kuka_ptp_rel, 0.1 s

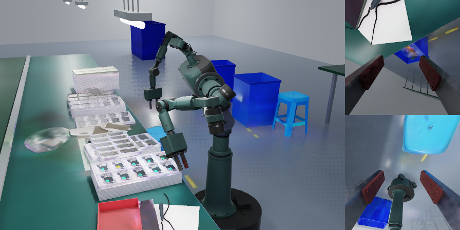R joints 74 25 77 108 105 -28 -113, 413 -614 43, -2 8 -100, -80 -60 -4, 55. L joints -76 18 58 -139 -90 108 -29, 406 599 176, -28 49 -82, -55 -79 -29, 53. Base. Head 11 62. Camera 642 1836 871, -14 -93 -34, -99 15 0

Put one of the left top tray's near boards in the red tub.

R: GRIP(53.5)
L: PTP_REL {A1 1.36, A2 0.29, A3 -1.72, A4 0.00, A5 -0.06, A6 -0.49, A7 1.21}
L: GRIP(53.5)
